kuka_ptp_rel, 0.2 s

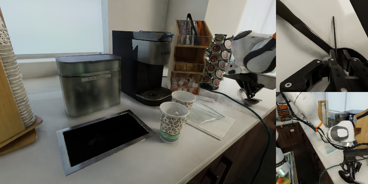R joints -11 18 -23 -123 -40 139 -70, 435 -402 48, -22 -51 -83, -93 37 2, 18. Camera 257 490 321, 73 -54 -41, -57 -82 5

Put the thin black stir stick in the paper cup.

PTP_REL {A1 -0.01, A2 0.51, A3 -0.05, A4 0.02, A5 -0.08, A6 0.45, A7 0.29}
GRIP(18.3)
